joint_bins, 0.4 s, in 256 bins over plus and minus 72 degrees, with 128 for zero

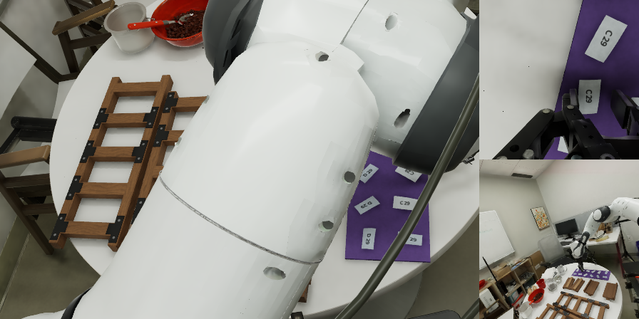R joints -52 61 20 -86 -27 141 -14, 566 -379 23, -1 2 -100, 9 100 2, 40. Camera -84 -175 853, 61 10 -79, -15 -96 -23

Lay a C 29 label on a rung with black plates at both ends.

128 129 128 128 128 128 128 116
